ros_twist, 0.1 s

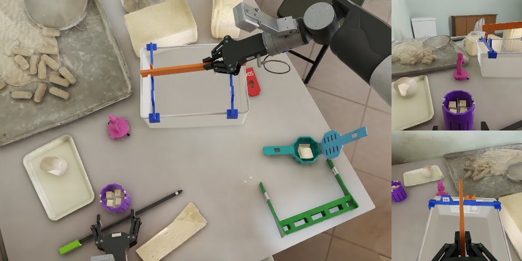R 573 -163 181, 24 85 -48, 96 -28 -2, 7. L 347 160 47, 92 -23 -31, -24 -97 0, 70. Camera 181 27 968, 30 -12 -94, -38 -93 0

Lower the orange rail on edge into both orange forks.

right_twist: {linear: {x: 0.025, y: -0.018, z: -0.008}, angular: {x: -0.04, y: 0.07, z: -0.11}}
right_gripper: {position: 0.000}
left_twist: {linear: {x: 0.000, y: 0.000, z: 0.000}, angular: {x: 0.00, y: 0.00, z: 0.00}}
left_gripper: {position: 0.070}
